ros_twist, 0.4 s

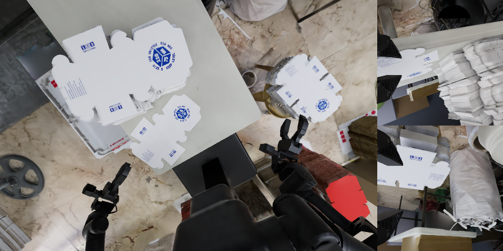R 48 -516 6, 53 -71 -46, 25 -39 89, 75. L 250 296 36, 40 -90 -19, -23 -30 93, 29. Camera 435 -162 781, -21 12 -97, -51 -86 0

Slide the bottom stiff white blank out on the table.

right_twist: {linear: {x: 0.000, y: 0.000, z: 0.000}, angular: {x: 0.00, y: 0.00, z: 0.00}}
right_gripper: {position: 0.075}
left_twist: {linear: {x: -0.015, y: 0.003, z: -0.020}, angular: {x: -0.01, y: -0.02, z: 0.00}}
left_gripper: {position: 0.030}
